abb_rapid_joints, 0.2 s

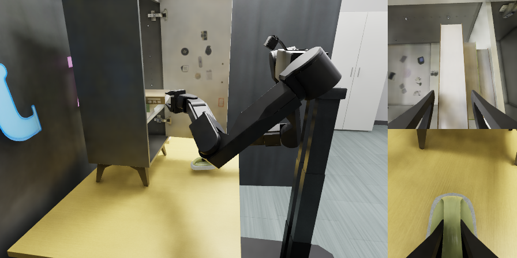R joints 13 4 -11 -90 -1 25 22, 360 -233 81, 79 20 -57, 25 -97 1, 20. L joints 47 -6 -61 90 -46 -18 -29, 528 -145 429, 81 -59 0, 2 2 -100, 49. Camera 242 985 698, 13 -93 -34, -99 -14 0
T_ROB_R: MoveAbsJ [12.7,4.4,-11.3,-89.9,-0.8,25.1,22.0], vmax, fine, tool0;
T_ROB_R: g_MoveTo 19.6;
T_ROB_L: MoveAbsJ [47.4,-5.6,-61.1,90.0,-46.0,-18.0,-29.3], vmax, fine, tool0;
T_ROB_L: g_MoveTo 49.1;

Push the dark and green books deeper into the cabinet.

T_ROB_R: g_MoveTo 12.6;
T_ROB_L: MoveAbsJ [46.7,-2.4,-62.5,86.3,-47.1,-16.2,-28.2], vmax, fine, tool0;
T_ROB_L: g_MoveTo 50.0;
